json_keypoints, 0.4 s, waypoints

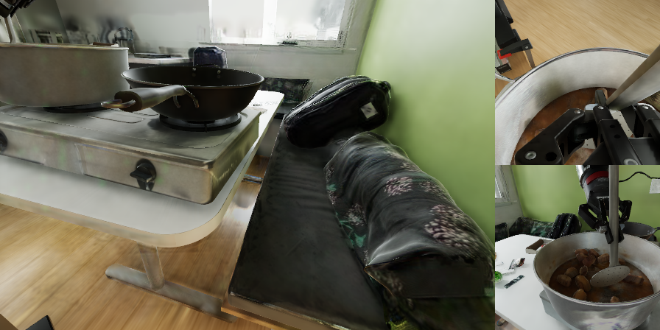R 393 387 342, -63 32 -71, 46 89 -2, 21. Camera 259 -478 287, 71 50 -50, 60 -80 5
{"arm": {"points": [468.9, 349.1, 426.9, 383.5, 368.9, 342.5, 402.7, 405.6, 341.7]}}

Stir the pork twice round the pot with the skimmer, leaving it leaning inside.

{"arm": {"points": [514.2, 405.4, 426.0, 431.3, 439.4, 345.5, 440.9, 456.9, 345.5]}}
